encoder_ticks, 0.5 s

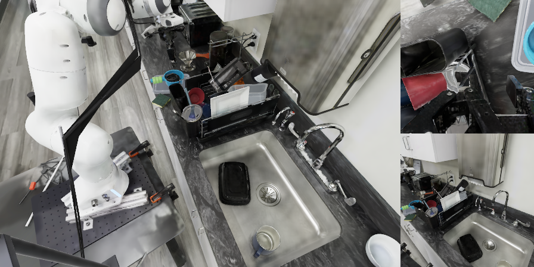R joints 32 25 10 -97 -18 107 74, 492 343 214, -3 -33 -94, 45 84 -31, 41. Camera 120 -489 841, 32 51 -80, 85 -53 0
2411,2328,2160,939,1843,3260,2894,41

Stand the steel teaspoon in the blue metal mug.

2339,2111,2122,636,1959,3438,2985,41
